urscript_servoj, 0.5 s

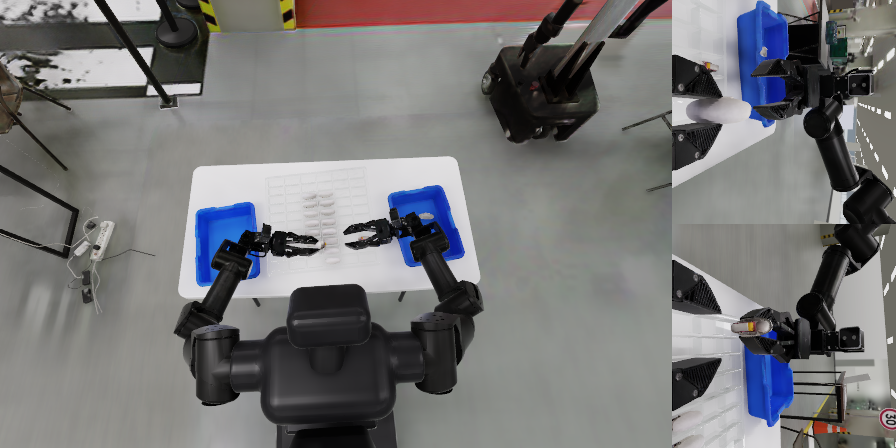R joints -24 -32 32 -67 -27 -15 80, 405 -78 169, -8 97 -21, 100 8 -5, 40. L joints -19 31 -32 -74 23 -12 -74, 384 34 159, -6 -98 -19, -100 6 2, 22. Camera 6 -22 1328, 37 -2 -93, -5 -100 0
servoj([-0.4267, -0.5602, 0.5571, -1.1661, -0.4764, -0.2654, 1.3885]) # right
rq_move(156) # right
servoj([-0.3325, 0.5342, -0.5635, -1.2887, 0.4066, -0.2182, -1.2877]) # left
rq_move(201) # left

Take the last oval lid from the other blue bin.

servoj([-0.5491, -0.6734, 0.5732, -1.1768, -0.3660, -0.1323, 1.3902]) # right
rq_move(154) # right
servoj([-0.3569, 0.6648, -0.6006, -1.5357, 0.3069, 0.0653, -1.1907]) # left
rq_move(255) # left
